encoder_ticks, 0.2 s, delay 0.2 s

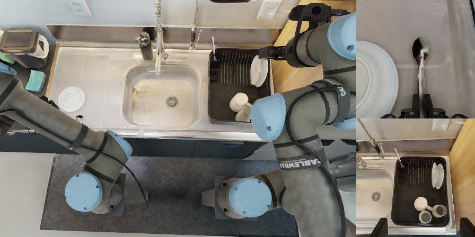R joints -73 -55 -112 -77 84 16, 380 -315 598, 46 1 -89, 0 -100 -1, 88. L joints -25 -137 -108 -52 76 -204, 372 572 16, 1 -53 -85, -100 -3 0, 9. Camera -13 -42 1204, 31 2 -95, 3 -100 -1
1223,1418,776,1166,3003,2228,88,1759,487,818,1455,2911,-276,9

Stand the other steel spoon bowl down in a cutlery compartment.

1223,1418,776,1166,3003,2228,88,1760,499,816,1446,2908,-277,0
